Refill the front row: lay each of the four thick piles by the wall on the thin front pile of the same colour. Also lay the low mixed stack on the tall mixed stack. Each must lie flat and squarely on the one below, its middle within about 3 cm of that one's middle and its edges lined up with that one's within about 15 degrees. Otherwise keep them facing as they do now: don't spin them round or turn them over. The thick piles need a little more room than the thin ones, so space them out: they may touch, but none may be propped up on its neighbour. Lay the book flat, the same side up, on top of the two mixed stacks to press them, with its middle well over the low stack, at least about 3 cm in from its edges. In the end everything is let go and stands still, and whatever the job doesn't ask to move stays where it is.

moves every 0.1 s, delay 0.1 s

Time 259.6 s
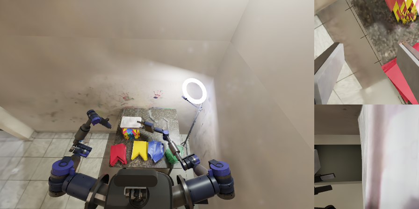C551 R453802427407509537510600500082e562784319 L385778404510598518587500450046e334762345

R513500498
R514500499
R513500499
R513500499
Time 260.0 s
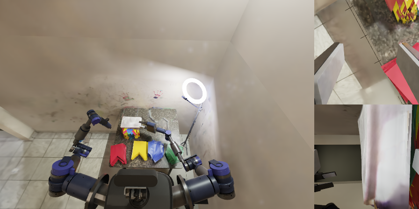C551 R458801426407509537510600500082e566786317 L385778404510598518587500450046e334762345

R514499499
R513499499
R520492498
R527485497
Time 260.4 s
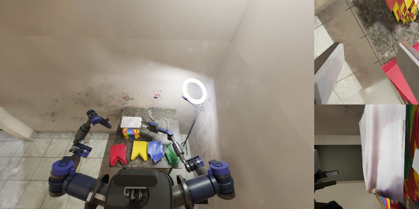C551 R464800425407509537509600500082e571788316 L385778404510598518587500450046e334762345

R530482498
R531480498
R531479498
R531478498
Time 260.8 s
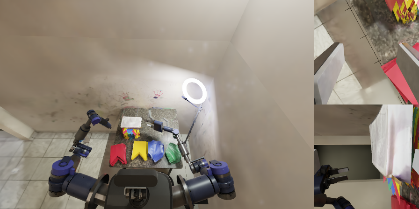C551 R476791424407508537509600499082e580790314 L385778404510598518587500450046e334762345

R531478498e517502496
R530478498e515502496
R530478498
R531478498
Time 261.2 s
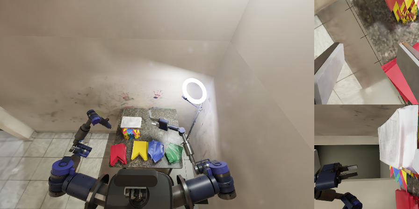C551 R489781423407508537509600499082e588791313 L385778404510598518587500450046e334762345

R518488499
R504498500
hold
hold
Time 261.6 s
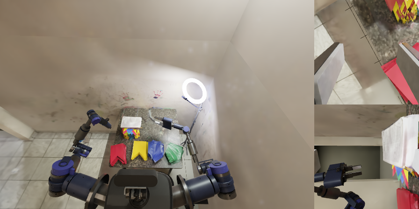C551 R497775423408509538509600500082e594791313 L385778404510598518587500450046e334762345

hold
hold
hold
hold
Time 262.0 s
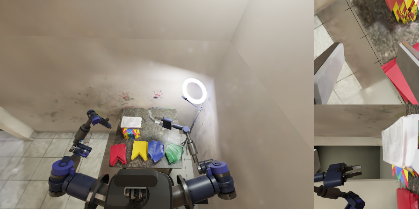C551 R497775423408509538509600500082e594791313 L385778404510598518587500450046e334762345

hold
hold
hold
hold
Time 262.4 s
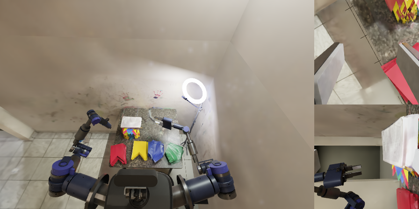C551 R497775423408509538509600500082e594791313 L385778404510598518587500450046e334762345

hold
hold
hold
hold
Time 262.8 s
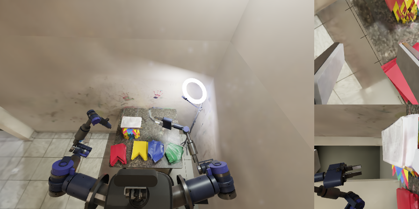C551 R497775423408509538509600500082e594791313 L385778404510598518587500450046e334762345

done
